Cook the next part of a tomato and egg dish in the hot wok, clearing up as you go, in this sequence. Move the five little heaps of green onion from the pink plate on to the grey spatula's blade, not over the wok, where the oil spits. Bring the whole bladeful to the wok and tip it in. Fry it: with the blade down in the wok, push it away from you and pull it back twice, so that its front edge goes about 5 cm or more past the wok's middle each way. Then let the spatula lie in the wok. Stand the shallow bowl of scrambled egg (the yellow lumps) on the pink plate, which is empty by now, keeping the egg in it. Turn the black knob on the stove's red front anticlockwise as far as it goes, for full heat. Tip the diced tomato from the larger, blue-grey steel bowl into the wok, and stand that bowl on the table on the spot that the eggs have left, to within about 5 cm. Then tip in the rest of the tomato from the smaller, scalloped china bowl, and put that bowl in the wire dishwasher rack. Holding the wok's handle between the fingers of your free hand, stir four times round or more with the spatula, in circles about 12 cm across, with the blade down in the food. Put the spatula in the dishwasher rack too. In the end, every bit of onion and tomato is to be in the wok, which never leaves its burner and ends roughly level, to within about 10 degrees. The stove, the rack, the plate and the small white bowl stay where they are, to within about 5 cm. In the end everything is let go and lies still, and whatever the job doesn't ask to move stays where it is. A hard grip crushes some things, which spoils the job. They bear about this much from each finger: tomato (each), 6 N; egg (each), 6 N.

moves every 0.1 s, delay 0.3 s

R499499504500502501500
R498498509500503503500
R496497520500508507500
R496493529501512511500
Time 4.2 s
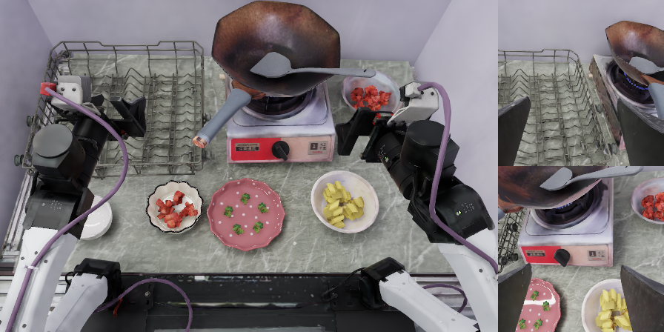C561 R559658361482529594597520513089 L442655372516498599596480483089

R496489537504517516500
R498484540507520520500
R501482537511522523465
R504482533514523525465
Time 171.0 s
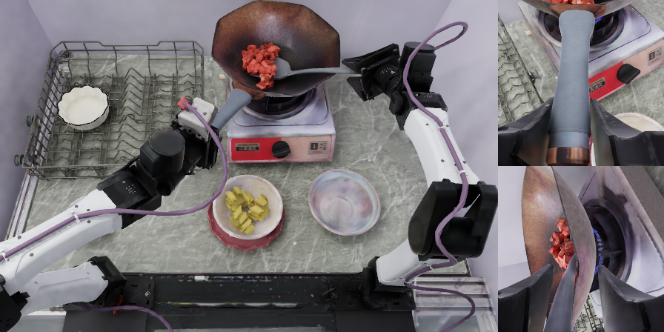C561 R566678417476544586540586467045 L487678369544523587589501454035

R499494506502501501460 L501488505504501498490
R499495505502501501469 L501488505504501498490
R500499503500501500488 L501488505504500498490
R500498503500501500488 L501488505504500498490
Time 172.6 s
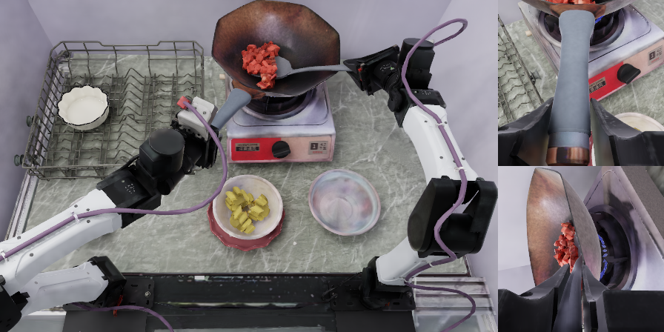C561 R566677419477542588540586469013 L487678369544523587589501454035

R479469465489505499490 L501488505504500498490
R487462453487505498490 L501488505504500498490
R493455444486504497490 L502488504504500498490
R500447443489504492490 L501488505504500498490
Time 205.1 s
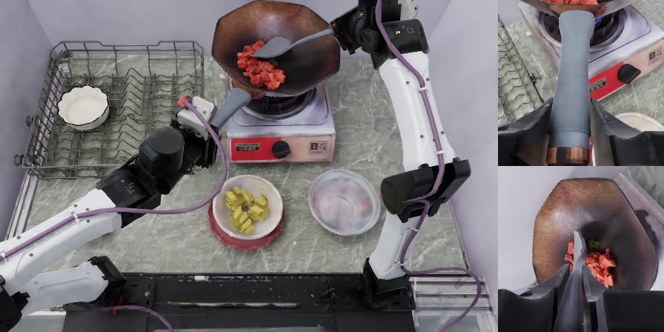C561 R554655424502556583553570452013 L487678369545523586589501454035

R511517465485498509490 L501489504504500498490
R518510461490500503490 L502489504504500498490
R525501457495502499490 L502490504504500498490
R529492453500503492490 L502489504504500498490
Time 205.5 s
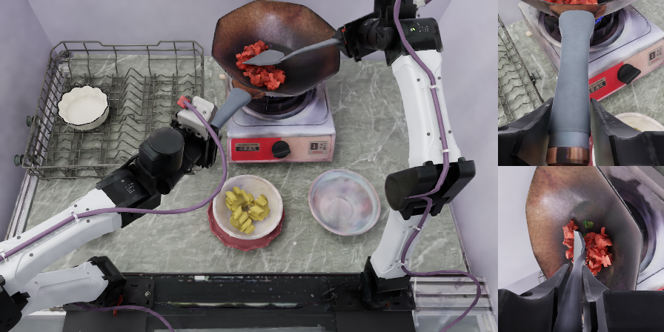C561 R556660419491567574541570442013 L487678369545523586589501454035

R531489453503503486490 L502489504504500498490
R529489461506502480490 L502489504504500498490
R528488470509503476490 L502489504504500498490
R523485484511502473490 L502489504504500498490
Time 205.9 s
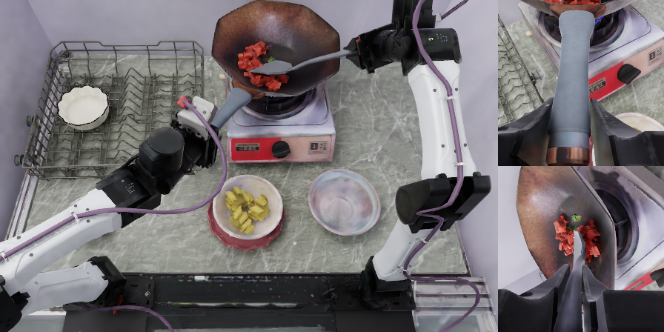C561 R562659410492568572536570438013 L487678369545523586589501454035

R517481495514502472490 L502489504504500498490
R507479508514500471490 L502489504504500498490
R499480515513498472490 L502489504504500498490
R493482523512497474490 L502489504504500498490
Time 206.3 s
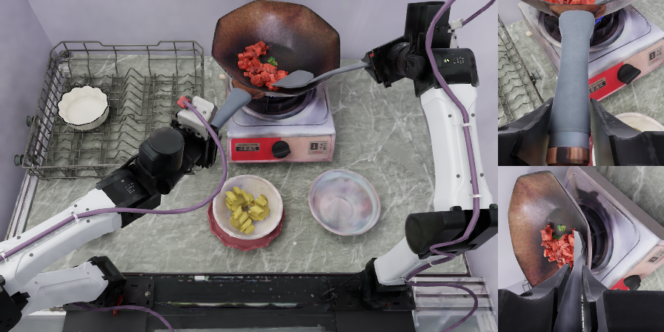C561 R569656401506564577546566441013 L487678369545523586589501454035

R489485531511497476490 L501489504504500498490
R485489538509497481490 L501490504504500498490
R480492542508497485490 L502489504504500498490
R478494539506497491490 L502489504504500498490
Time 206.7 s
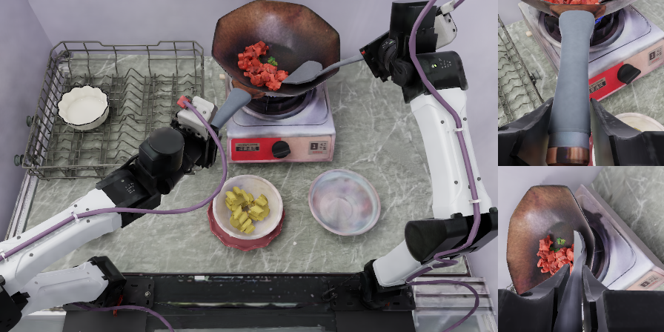C561 R567651404515553583563560451013 L487678369545523586589501454035

R476498536504498495490 L502489504504500498490
R477502530502498502490 L502489504504500498490
R478504524501499507490 L502489504504500498490
R477509514498498514490 L502490504504500498490
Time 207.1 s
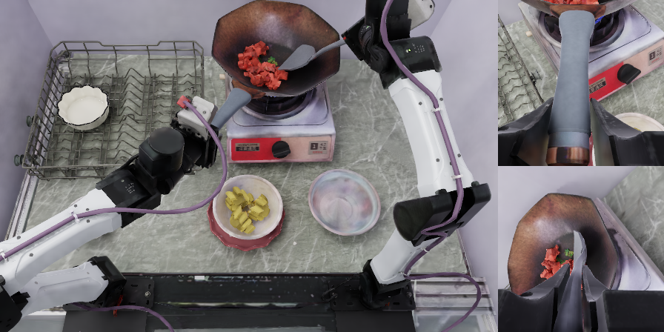C561 R560650416515547587571556457013 L487678369545523586589501454035

R476512507495497519490 L502490504504500498490
R481517499491497522490 L502490504504500498490
R486520494487498524490 L502490504504500498490
R491524488483498524490 L502489504504500498490
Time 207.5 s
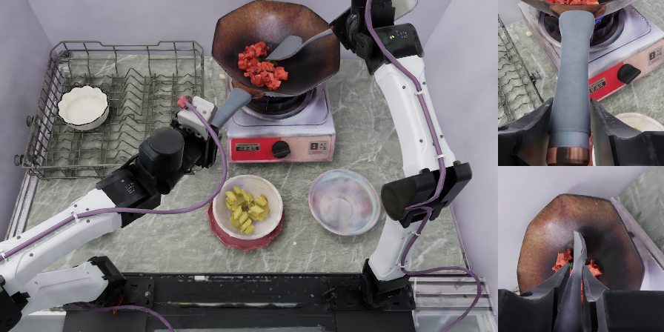C561 R554652424511548587567561458013 L487678369545523586589501454035

R491527484481497525490 L501489504504500498490
R496527479480497521490 L502490504504500498490
R501527473479497518490 L502490504504500498490
R506523468482497513490 L501489504504500498490
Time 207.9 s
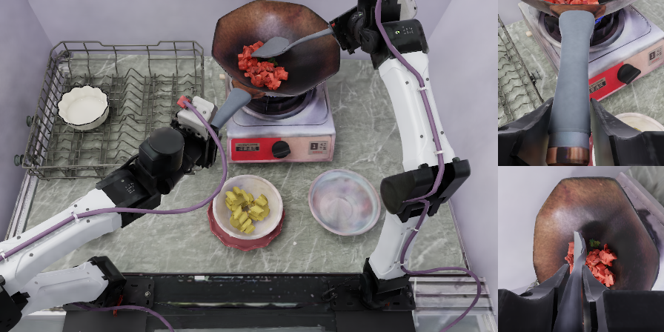C561 R553655424502555583553570452013 L487678369545523586589501454035

R512519465484498509490 L502489504504500498490
R519511461490500503490 L502490504504500498490
R523503457494501499490 L502490504504500498490
R518496461497501496490 L502490504504500498490
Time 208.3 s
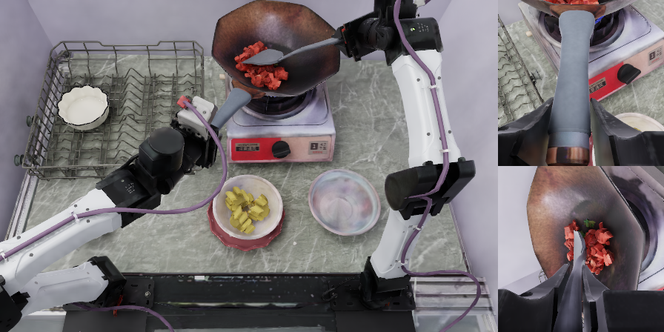C561 R556660420491566574540571442013 L487678369545523586589501454035

R518494465500501492490 L502489504504500498490
R517498472501501490490 L502490504504500498490
R518502475501501489490 L502490504504500498490
R519499479502501489490 L502490504504500498490
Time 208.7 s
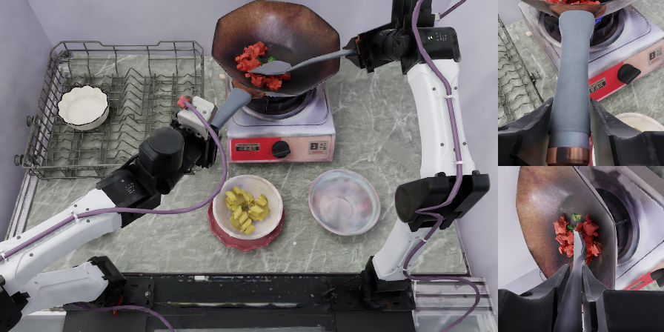C561 R561659412490569572536570438013 L487678369545523586589501454035

R516499486502501490490 L502489504504500498490
R513498488503501491490 L502489504504500498490
R509497488503500492490 L501490504504500498490
R507496487503500492490 L502489504504500498490
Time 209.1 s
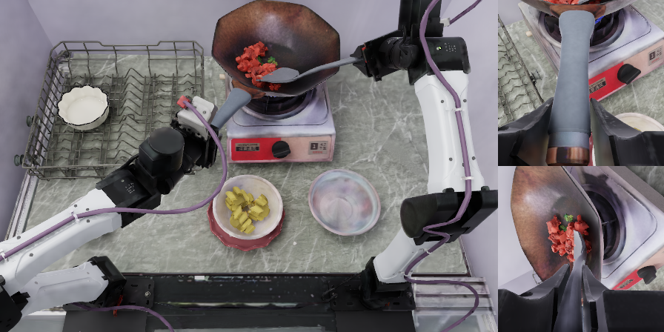C561 R564659406495569573539568438013 L487678369545523586589501454035

R507494485504500491490 L502490504504500498490
R507495485504500491490 L502490504504500498490
R506495486504499491490 L502489504504500498490
R505495490503499493490 L502489504504500498490
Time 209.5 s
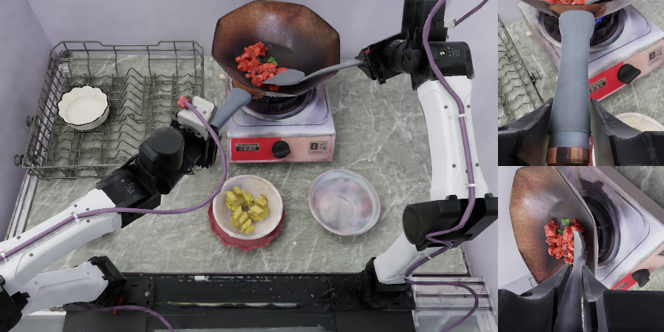C561 R566658404498568574541568439013 L487678369545523586589501454035

R503496494503499494490 L501489504504500498490
R501498496502499495490 L502490504504500498490
R501499496502499495490 L502490504504500498490
R501499496502499496490 L502489504504500498490
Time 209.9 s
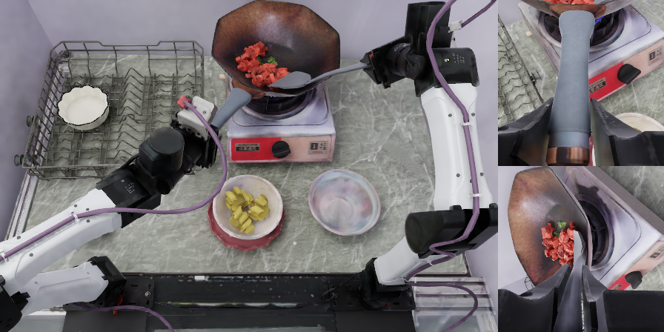C561 R568657401502566575543567440013 L487678369545523586589501454035

R500499496502499496490 L501489504504500498490
R500498497502499497490 L502490504504500498490
R500497498502499497490 L502490504504500498490
R501497500 L502489504504500498490
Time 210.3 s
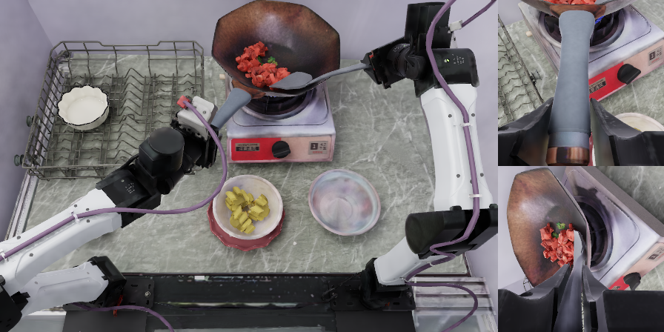C561 R569657401503566575544566440013 L487678369545523586589501454035

L501489504504500498490
L502490504504500498490
R499502500 L502490504504500498490
L502489504504500498490
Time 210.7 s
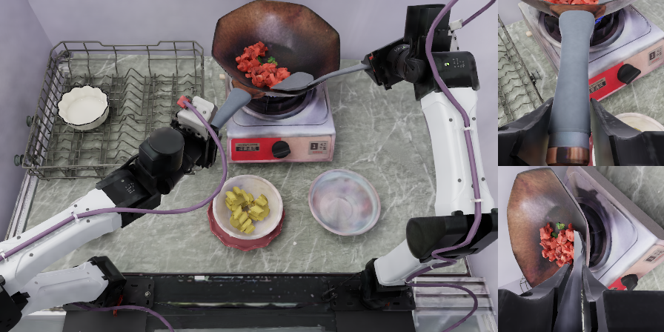C561 R569656400504565576547566442013 L487678369545523586589501454035

L502489504504500498490
L502490504504500498490
L501490504504500498490
L502489504504500498490
R503497501502501497490 L502490504504500498490
R507494502504502493490 L502490504504500498490
R508489504507502487490 L502490504504500498490
R509484505510501483490 L502490504504500498490
R505480510511500480490 L502490504504500498490
R502478515512500478490 L502490504504500498490
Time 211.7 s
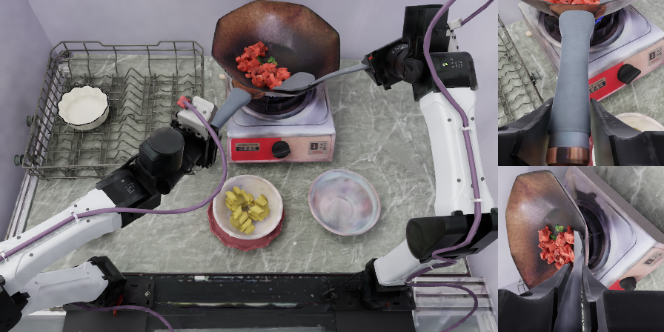C561 R569657400506564577549565442013 L487678369545523586589501454035

R496479524511499479490 L502490504504500498490
R491481532511498480490 L502490504504500498490
R486486540509498484490 L502490504504500498490
R482491545507497487490 L502490504504500498490
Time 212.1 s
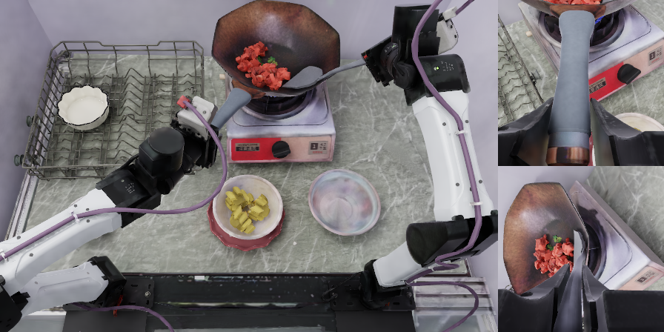C561 R568653402514555582561561449013 L487678369545523586589501454035

R479494544505498493490 L502490504504500498490
R478496540504498497490 L502490504504500498490
R478501534502498504490 L502490504504500498490
R477508530500498508490 L502490504504500498490
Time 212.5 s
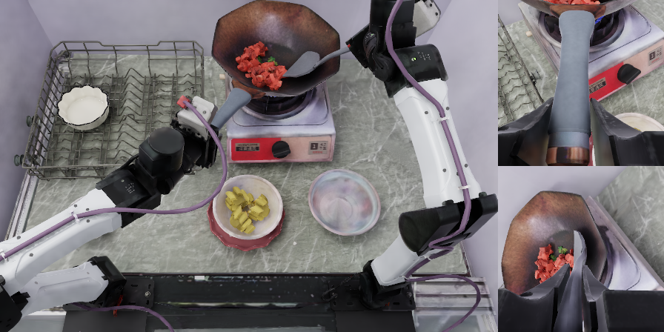C561 R562650411517547587571555456013 L487678369545523586589501454035

R479512523497498514490 L502489504504500498490
R478515517495498520490 L502489504504500498490
R480519508491497525490 L502490504504500498490
R483523501486497527490 L502490504504500498490
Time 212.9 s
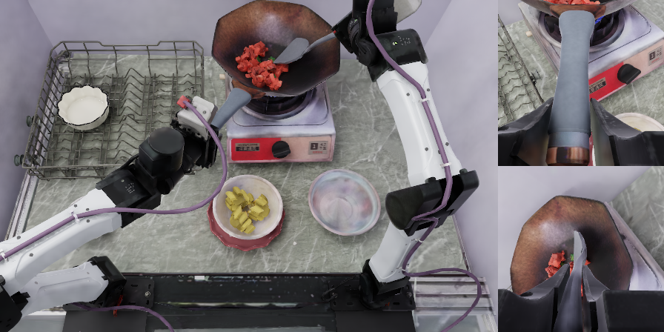C561 R556651421516545588572556458013 L487678369545523586589501454035

R492523494483499527490 L502490504504500498490
R494527490480498528490 L501490504504500498490
R497529483479498525490 L501490504504500498490
R502528479478498522490 L502490504504500498490
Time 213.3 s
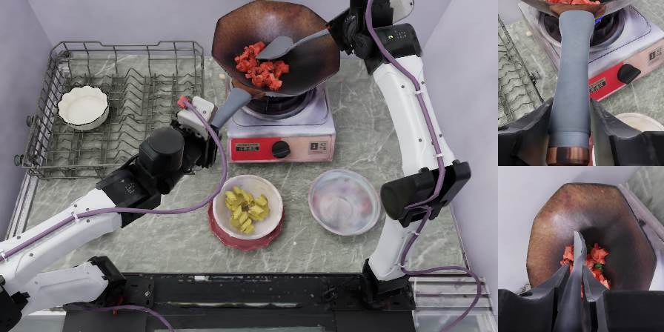C561 R552653423506551586561566456013 L487678369545523586589501454035

R508525474480498517490 L502490504504500498490
R511521469482498514490 L502490504504500498490
R514515464486499509490 L502490504504500498490
R519508459490501505490 L502490504504500498490
